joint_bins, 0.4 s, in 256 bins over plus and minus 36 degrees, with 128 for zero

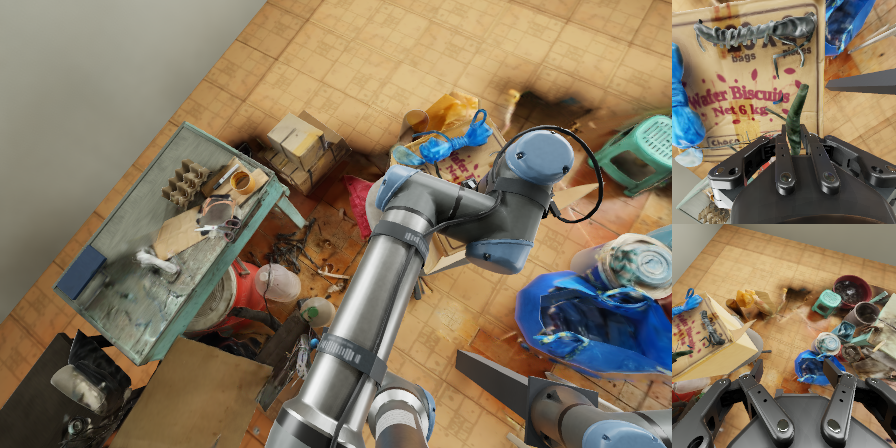R joints -73 -55 -113 -76 81 15, 379 -349 527, 47 -3 -88, -2 -100 2, 87. L joints -102 -86 -110 -74 90 46, 406 56 340, 0 0 -100, -86 -51 0, 24. Camera 173 242 1047, 22 15 -96, 21 -97 -11

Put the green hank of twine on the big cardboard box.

128 128 128 128 128 128 254 128 126 122 136 128 129 0
